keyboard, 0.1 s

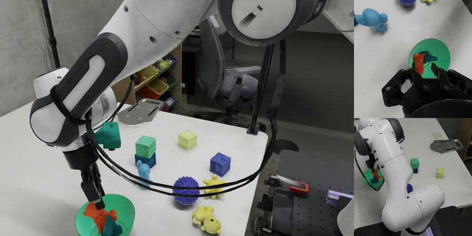R -201 536 520, 23 96 -14, 24 -19 -95, 53. Camera 644, 0 49 87, 100 0 0

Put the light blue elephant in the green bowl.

> d2 r10 w8 i1 e3 z9
